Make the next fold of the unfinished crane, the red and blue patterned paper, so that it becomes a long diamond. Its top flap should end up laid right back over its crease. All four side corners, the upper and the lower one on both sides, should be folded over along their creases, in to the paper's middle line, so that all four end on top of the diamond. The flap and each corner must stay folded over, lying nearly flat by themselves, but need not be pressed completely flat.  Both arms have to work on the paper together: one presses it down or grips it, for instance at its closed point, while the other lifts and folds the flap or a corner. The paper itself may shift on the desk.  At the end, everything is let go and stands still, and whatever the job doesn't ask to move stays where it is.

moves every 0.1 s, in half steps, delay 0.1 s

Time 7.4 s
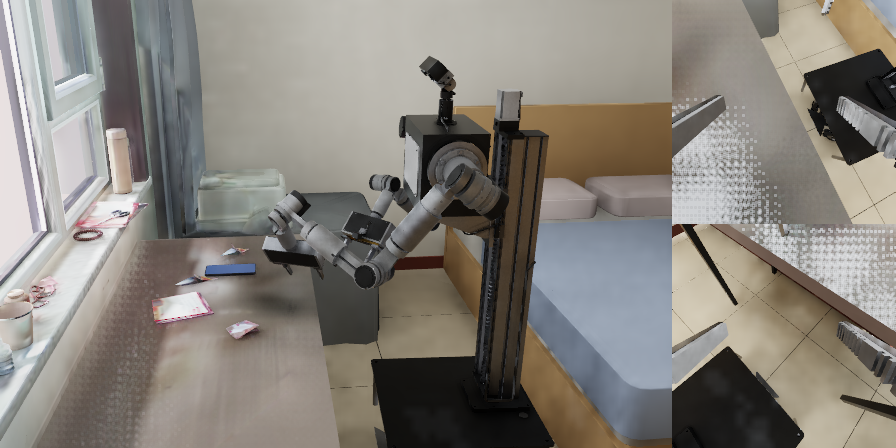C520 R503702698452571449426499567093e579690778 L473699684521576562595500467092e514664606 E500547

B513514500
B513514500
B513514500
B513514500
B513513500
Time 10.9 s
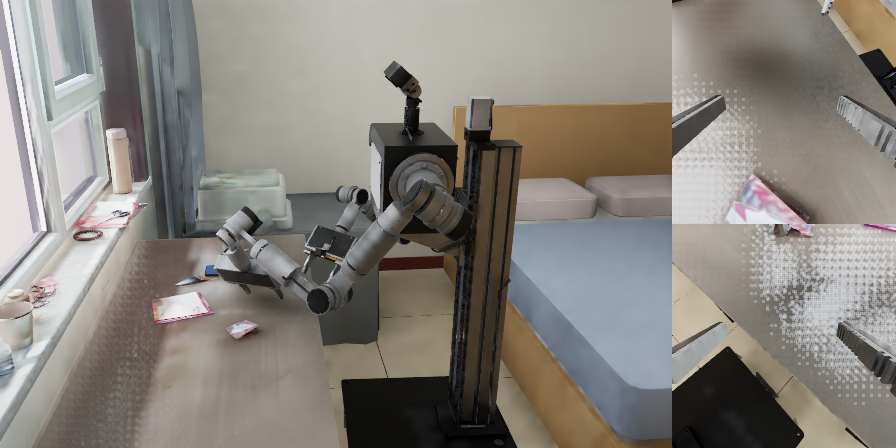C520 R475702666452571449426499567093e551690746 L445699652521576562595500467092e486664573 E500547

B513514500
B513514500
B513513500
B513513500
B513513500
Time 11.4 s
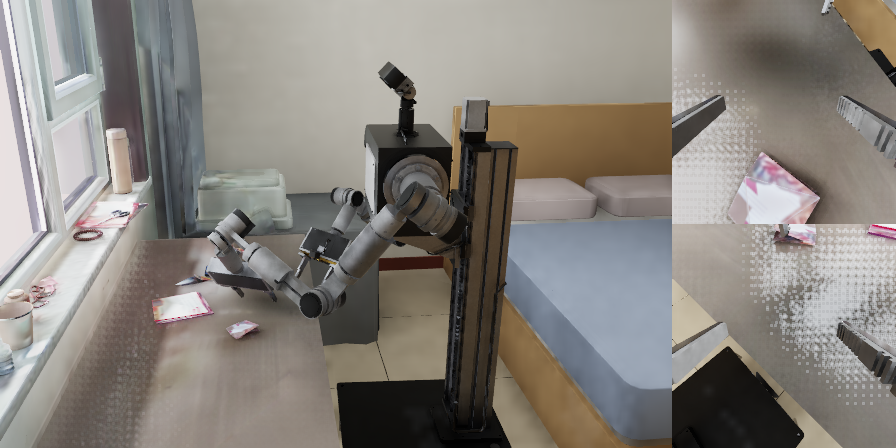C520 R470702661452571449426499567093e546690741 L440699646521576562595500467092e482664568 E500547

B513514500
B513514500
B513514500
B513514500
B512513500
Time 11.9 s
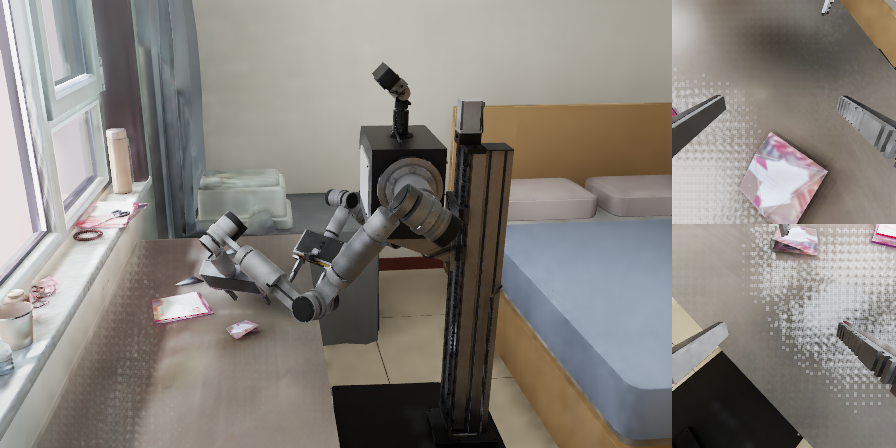C520 R467702657452571449426499567093e542690737 L437699642521576562595500467092e478664564 E500547

B512513500
B512513500
B513514500
B513514500
B513514500
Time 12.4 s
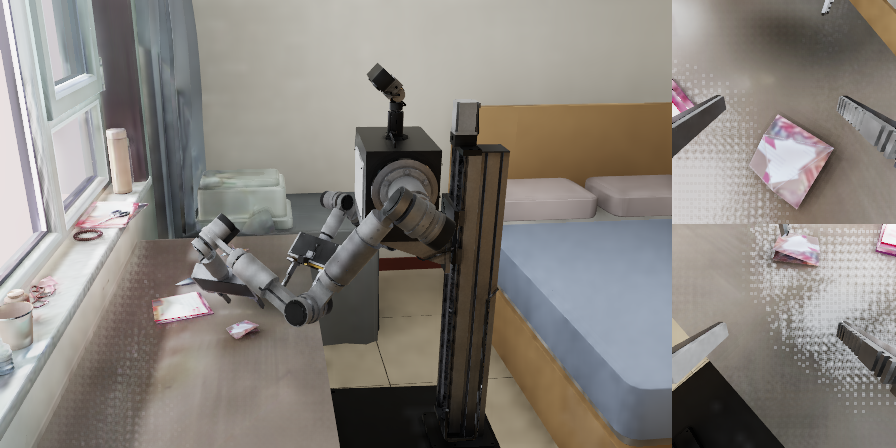C520 R462702652452571449426499567093e538690732 L432699637521576562595500467092e474664559 E500547

B513514500
B513513500
B513513500
B513513500
B513514500
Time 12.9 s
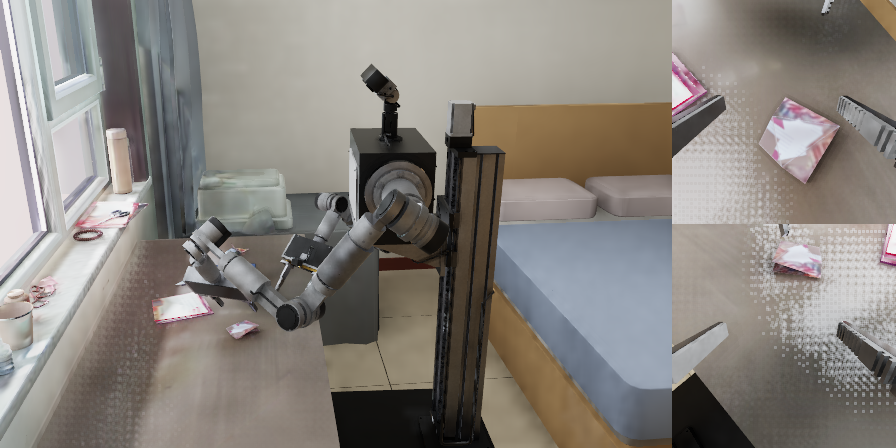C520 R458702647452571449426499567093e534690727 L428699633521576562595500467092e470664555 E500547

B513514500
B513514500
B513514500
B513514500
B513514500
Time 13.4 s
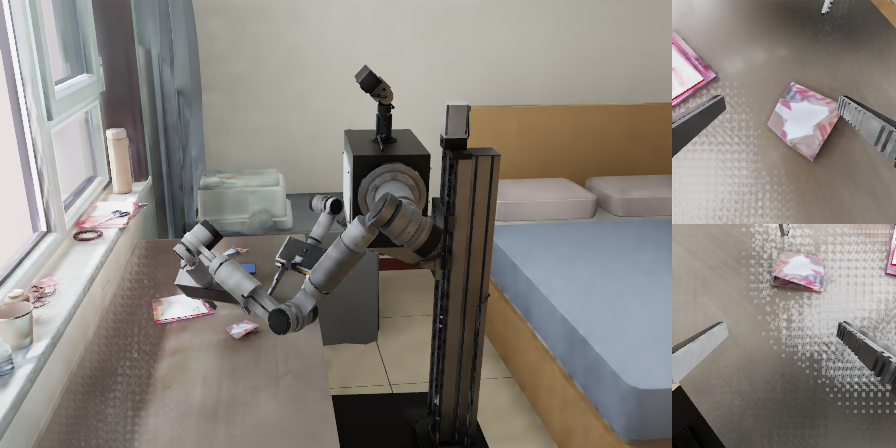C520 R454702643452571449426499567093e530690723 L424699628521576562595500467092e466664550 E500547

B513513500
B513513500
B513513500
B512514500
B512514500
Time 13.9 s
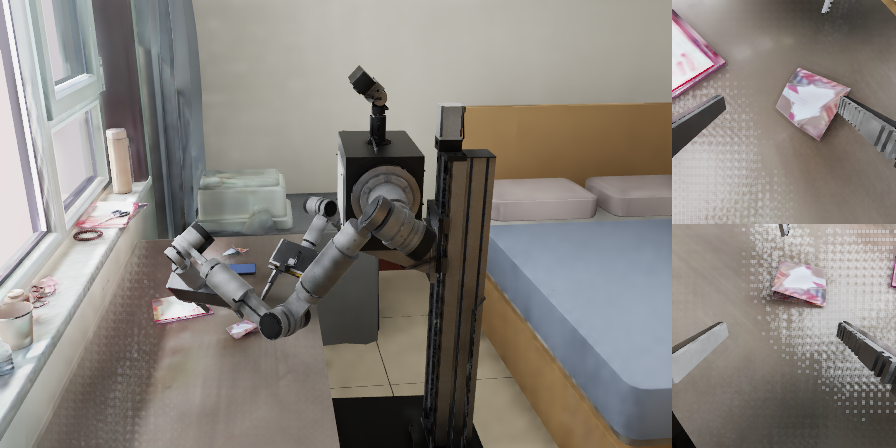C520 R451702639452571449426499567093e527690719 L421699624521576562595500467092e462664546 E500547

B509510500
B506506500
hold
hold
hold
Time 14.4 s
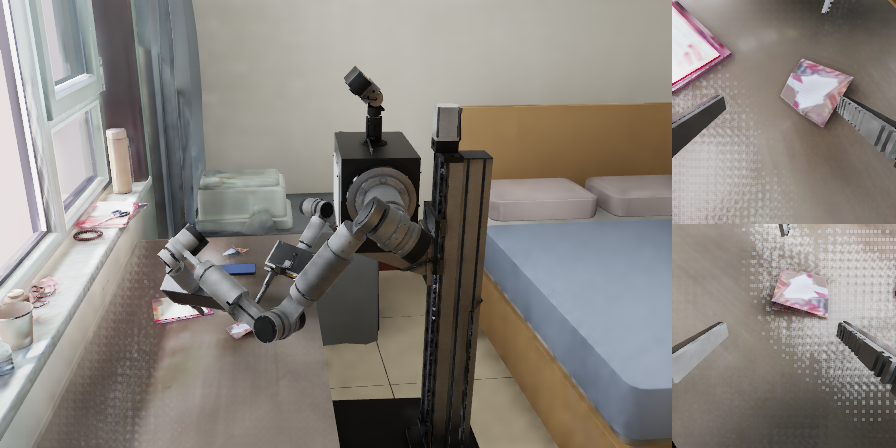C520 R448702636452571449426499567093e524690716 L418699621521576562595500467092e460664543 E500547

hold
R500504496500500502460 L502504502500500500460
R498508494500502502460 L504508502500500500460
R498510494502502500460 L502508502500500500460
R498508494500500500460 L502506502500500500460
R498506494500500500460 L502506500500500500460
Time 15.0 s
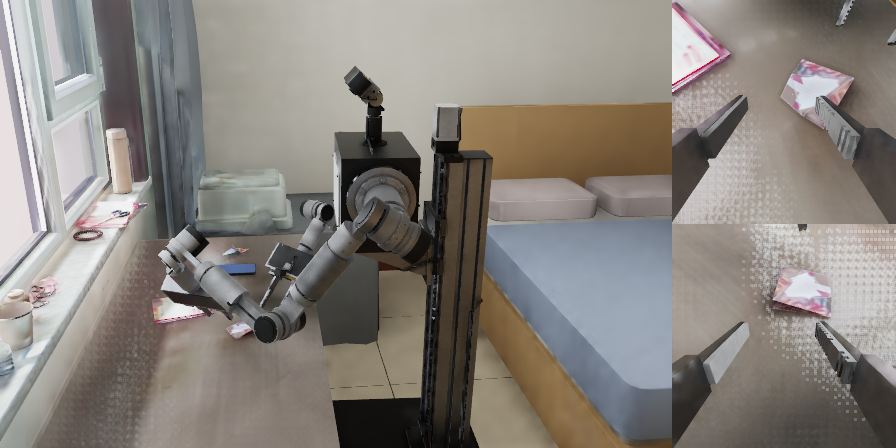C520 R448703634451571449427498568044e525690716 L419700622522576562594500467043e460664543 E500547

R500506496500500500460 L502506500500500500460
R500504496500500500470 L500506502500500500470
R498504496500500500483 L500506502500500500483
R498504496 L502504500
R500504498 L502504500
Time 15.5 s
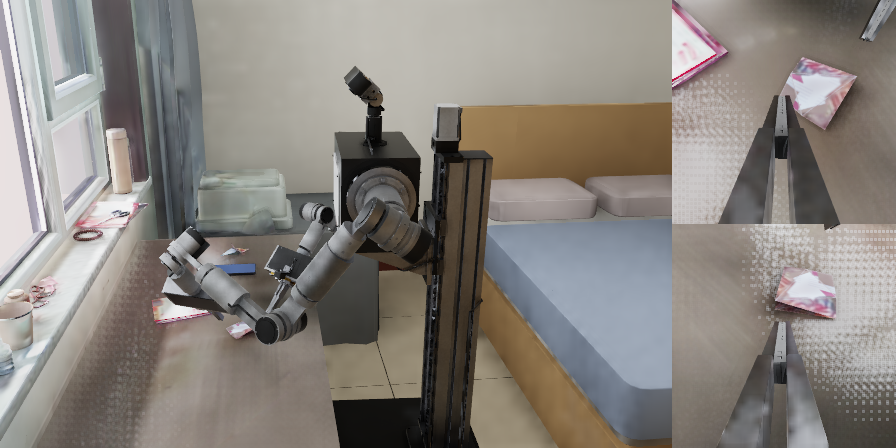C520 R448705633451571449427498568000e525690716 L419701622522576562594500467000e460665543 E500547

R500504498
R498504496 L500504500
R500502496 L500504502
R500502498 L502504502
R498504498
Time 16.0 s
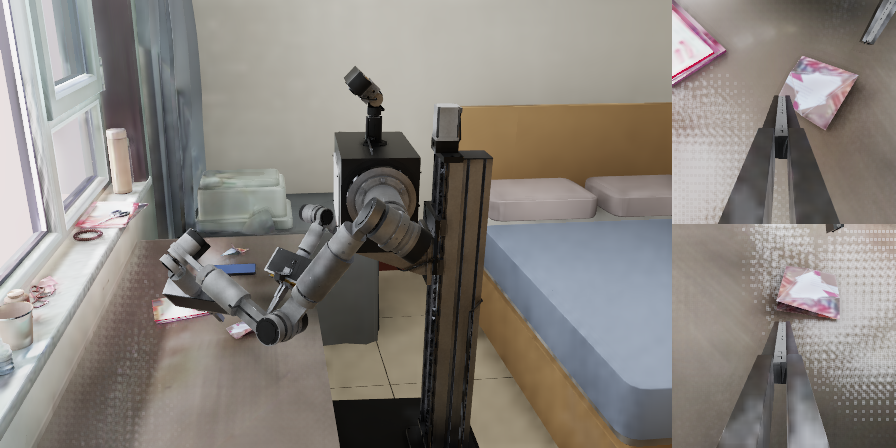C520 R448705633451571449426498568000e525690716 L419702622522576562594500467000e461665543 E500547

R500504498 L500502500
R500504498 L500504500
R498502496 L502504500
R498502496 L502504500
hold
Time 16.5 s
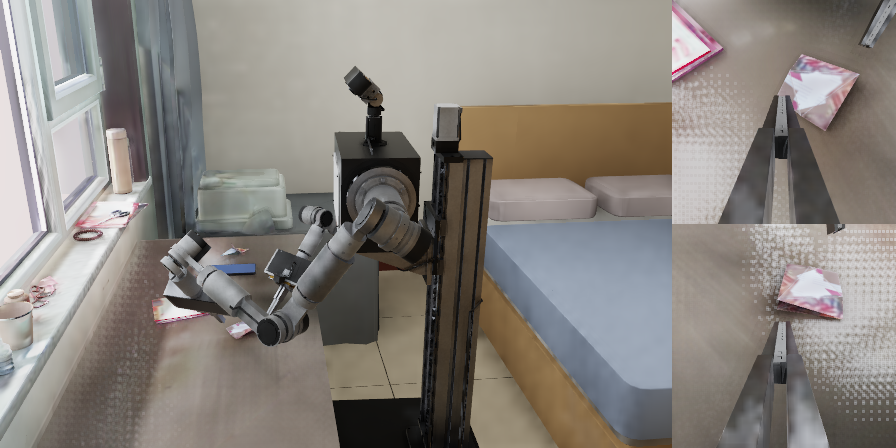C520 R448707632451571449426498568000e525690716 L420703622522576562594500467000e461665543 E500547

hold
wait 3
R496506496 L502508508
R492510494 L505518516
R490510492 L507520518
R490510492 L507520516
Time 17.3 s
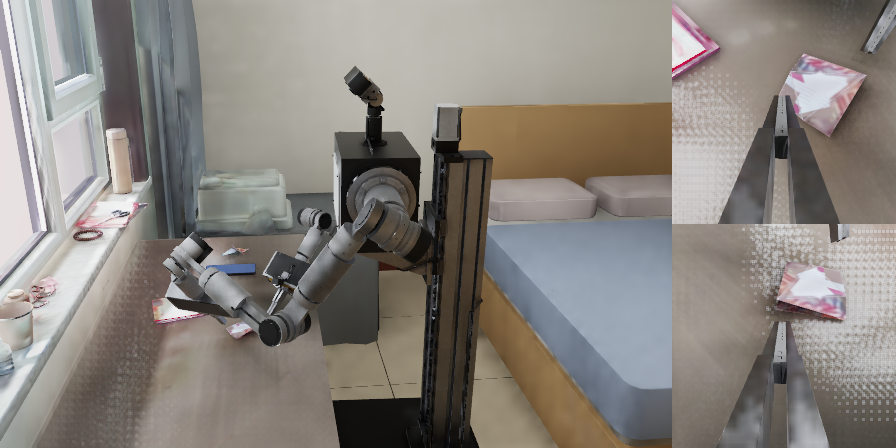C520 R446708631451571449427498568000e525690715 L420706625521576562594500467000e462666544 E500547

R492510494 L507518514
R490508490 L507516514
R489508488 L507516516
R489504488 L504514510
R489500488 L502512502
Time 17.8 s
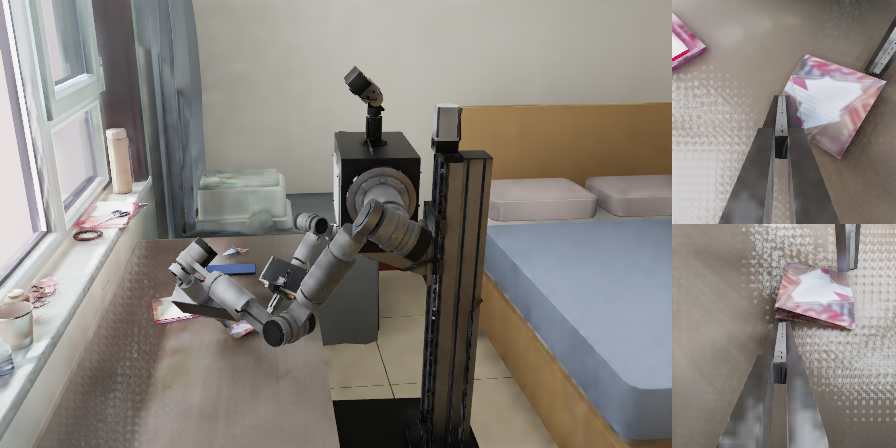C520 R444711628451571449427498568000e522690714 L422711629521576562594500467000e464668547 E500547

R489496488 L500506500
R489496488
R486490495500498500500
R486482501500494500500
R484480501502486500500
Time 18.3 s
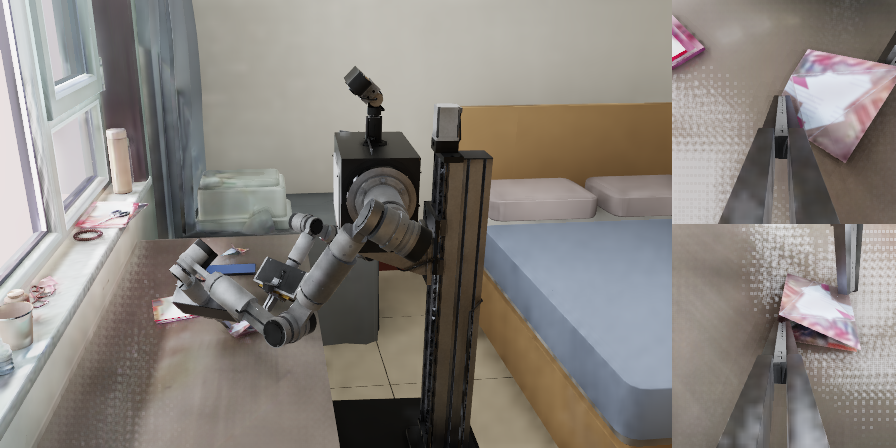C520 R440709626452571448425498566000e517690711 L422711629521575562594500467000e464668547 E500547

R482482501500480500500
R478484503500480500500
R476484503500482500500
R482488499500486500500
R480490501500486500500
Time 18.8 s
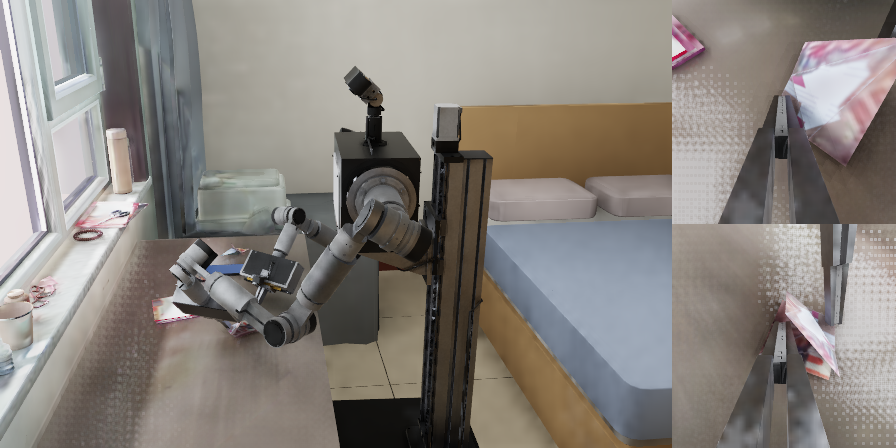C520 R435704625461571441416498554000e505690713 L422711629521575562594500467000e464668547 E500547

R476490503500482500500
R478492503500484502500
R480494501500484500500
R476494503500482500500
R482496503500486500500
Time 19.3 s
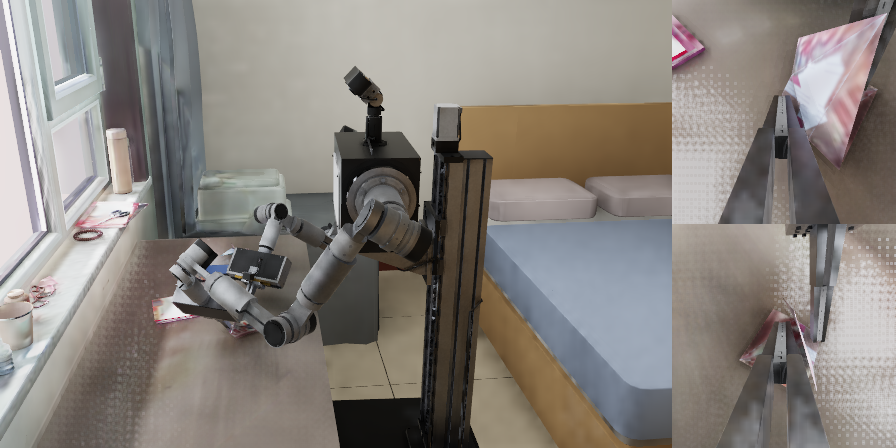C520 R429702625472571435407498538000e494688715 L422711629521575562594500467000e464668547 E500547

R494504504500490500500 L496492494496498500500
R502512504500488500500 L495482488494494502500
R504514506500488500500 L493476484494494502500
R506514506500490500500 L491478484494496502500
R504510504500494500500 L492484492
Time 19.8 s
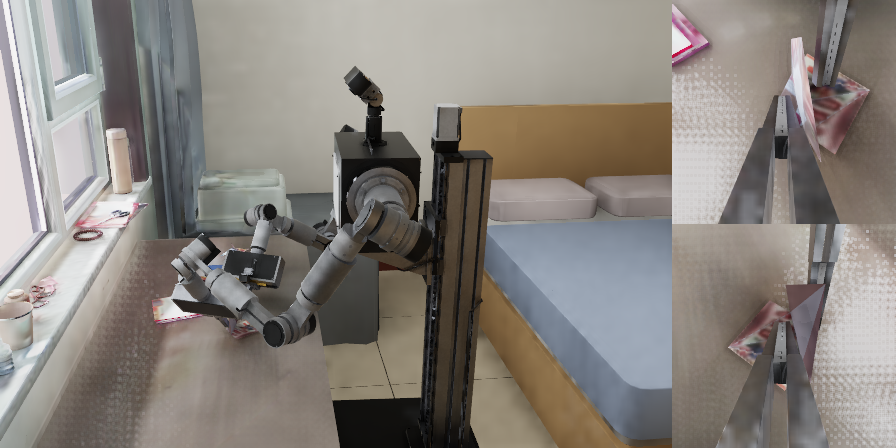C520 R429706627479572433404498528000e490688718 L421708626519578559596499471000e464668546 E500547

R502506502500494500500 L496486490496496502500
R502508502500494500500 L499484482496494502500
R500508502500494500500 L499482480496496502500
R500508502500492500500 L499482478494496500500
R502508502500492500500 L497480478494496502500
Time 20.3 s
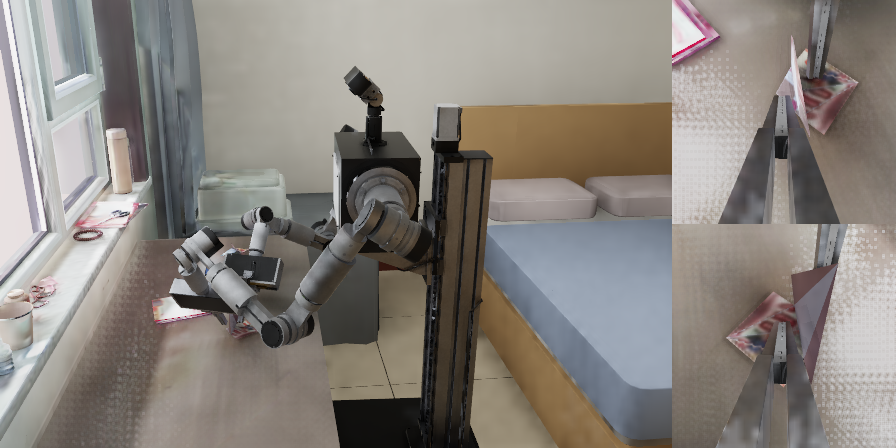C520 R430708627484572432402498522000e489687720 L421704622516581556597499474000e463667544 E500547

R502508502500494500500 L497480480496496502500
R502508502500494500500 L499482480496496500500
R500506500 L512490489494494502500
R500506500500496500500 L522496495494494502500
R500506500500494500500 L526498497494496502500
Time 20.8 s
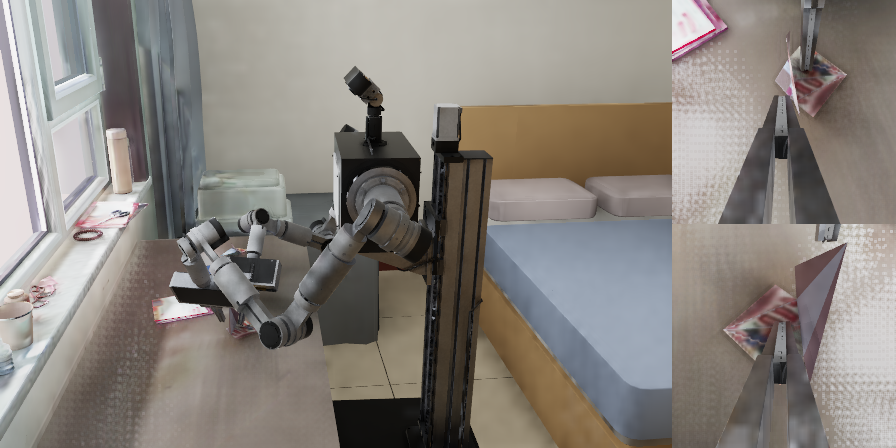C520 R430709628487571431402499518000e488687721 L421700617512584553598500479000e463667543 E500547

R500506502 L526498497494494502500
R500504502500496502500 L528496497496494502500
R500504500500494502500 L526498497496496500500
R500504500 L514502511494496500500
R500504500 L503504524494496502500
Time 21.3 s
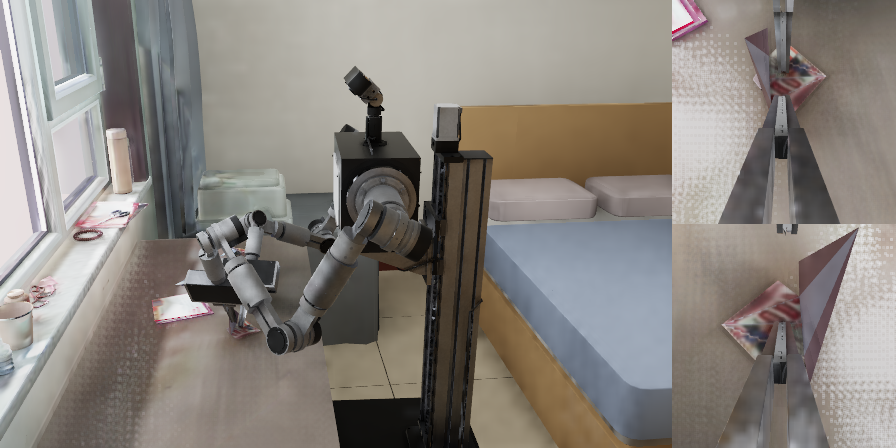C520 R430711628490571430401498513000e487687721 L428700617508587548599500484000e466670544 E500547

R500504500 L501502528494498502500
R500504502 L501502526494496500500
R500504500 L501504528494496500500
R500506500 L499502528496498502500
R500504502 L499500516
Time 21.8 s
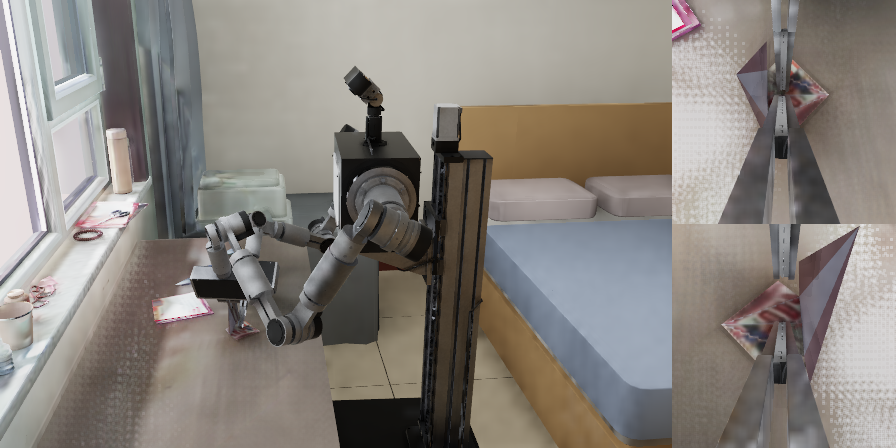C520 R429711627489570430401498513000e487687722 L429702624507590543599499487000e465669550 E500547

L490502510
L478504509
L478502509
L478506509
L476508509
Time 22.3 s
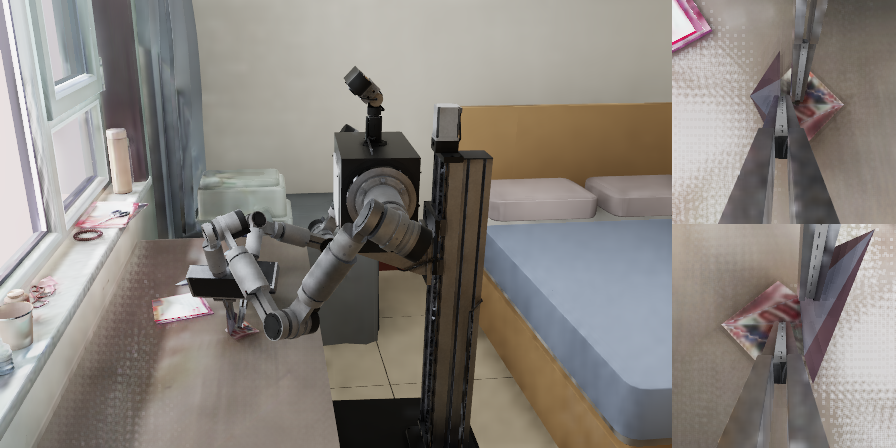C520 R429711627489570430401498513000e487687722 L425703626506590543599499487000e464667552 E500547

L480506505
L484512505
L484518505
L486516503
L490516502
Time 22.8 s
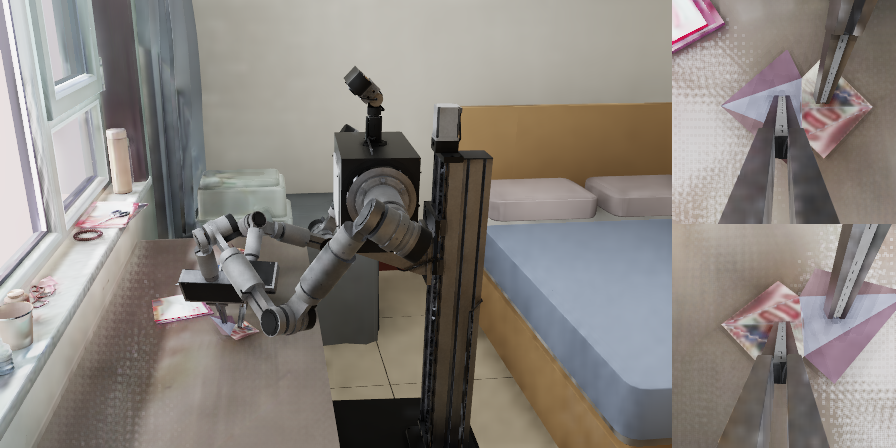C520 R429711627489570430401498513000e487687722 L419708628506590543599499487000e462665552 E500547

L492518502
L496518502
L498516502
R500492500 L500498492496498500500
R500484502 L503482484
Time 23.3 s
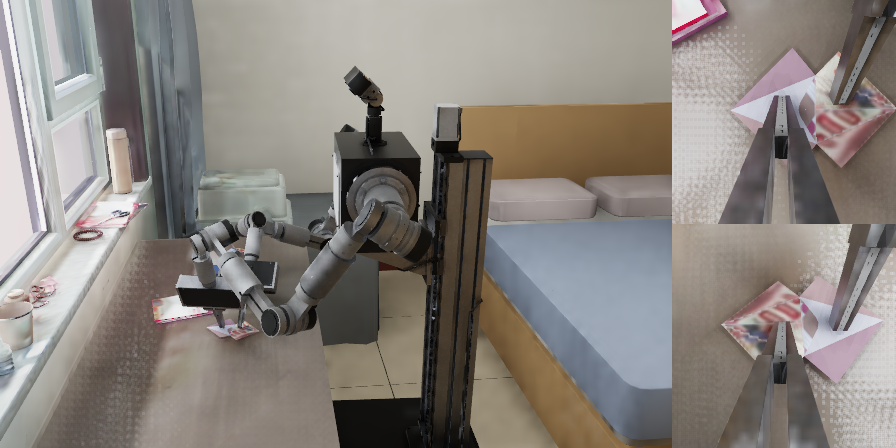C520 R430711627489571430401497513000e487687722 L418711628506590542599499487000e462665552 E500547

R500480502 L501478484496500502500
R500484500 L501484488
R498488500 L503488482492500500500
R496490500 L505492474488500501500
R494492500 L505492474488500501500
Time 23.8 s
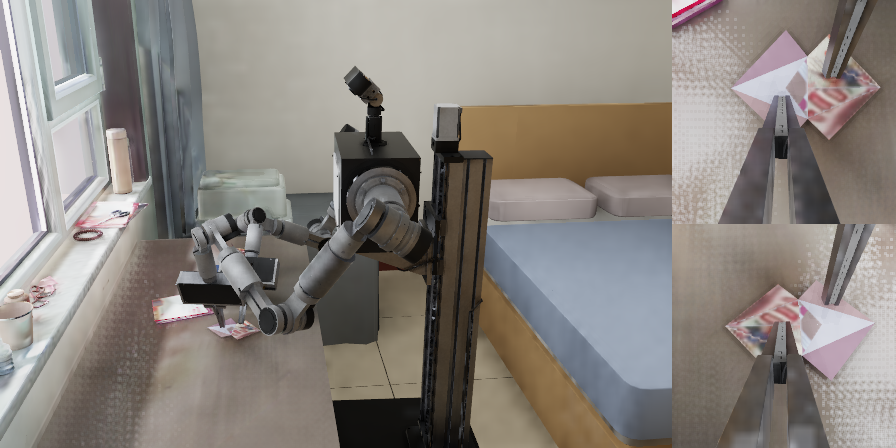C520 R430708628490571431401498513000e486686722 L419707623506593536599499487000e461664552 E500547

R494492500 L505494474488500501500
R496490500 L505492476488500501500
R496492498 L505494480490500502500
R494496500 L503496482490500502500
R492496500 L505498482490500502500
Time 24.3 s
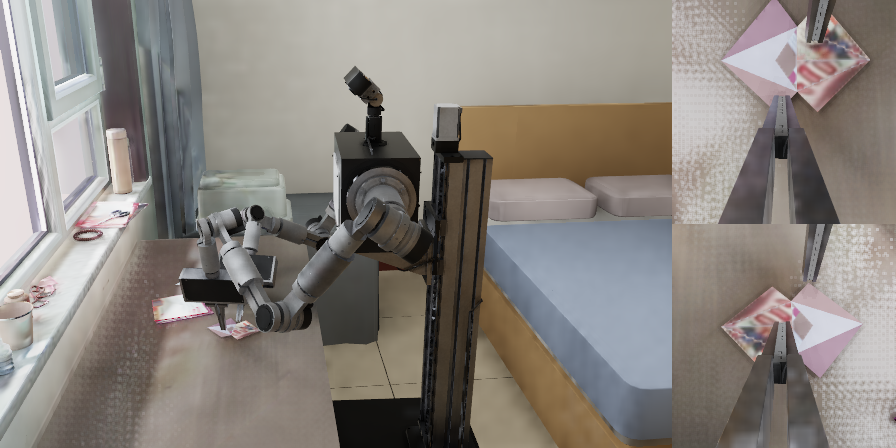C520 R428707629489572431401497513000e484686721 L421706617505596527599499487000e460663552 E500547

R492496500 L505498482490500502500
R494496500 L505500484490500502500
R494498500 L505500486490500502500
R494498500 L505498488492500502500
R496496498 L502498490494500500500
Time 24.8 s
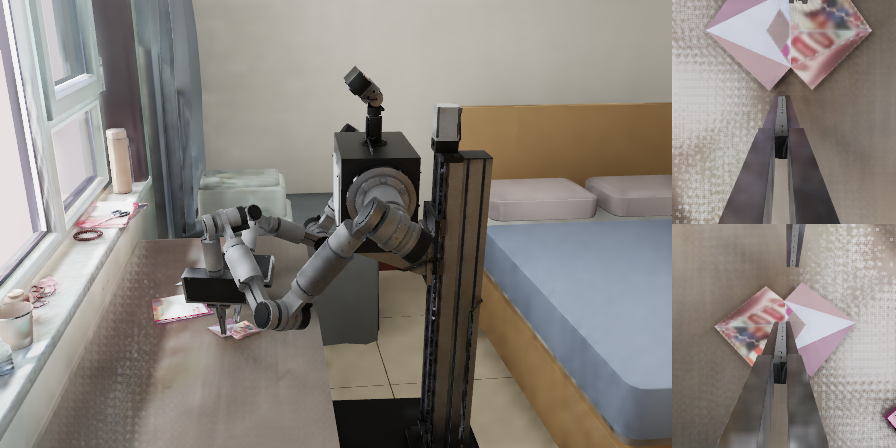C520 R426707629489572431401498513000e483685721 L422707612503599517599499487000e459661552 E500547

R496498498 L504500492486500501500
R496502500 L506502494480500503500
R496502500 L506502496482500503500
L506500498486500501500
R498500498 L502502500494500500500e511504522
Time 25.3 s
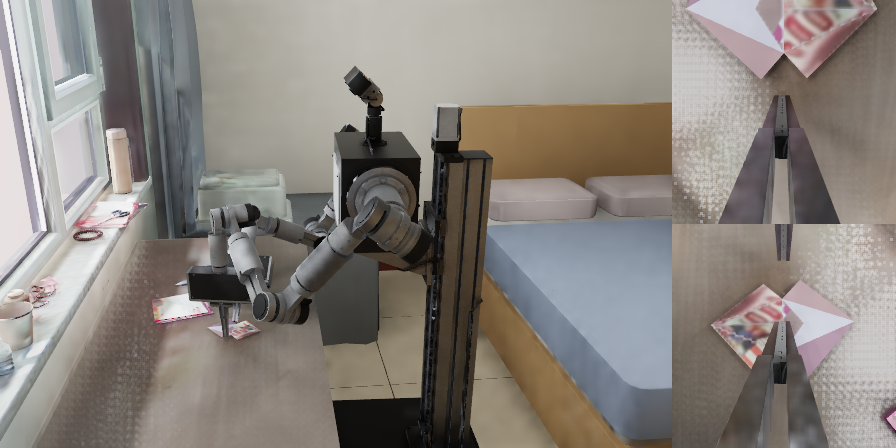C520 R426708629490572431401498513000e483685721 L424707610501600502599499487000e458659557 E500547

R498502498 L500504500e515512517
L502506500
R500500498 L500504500
L500504500
R500500500 L500504500
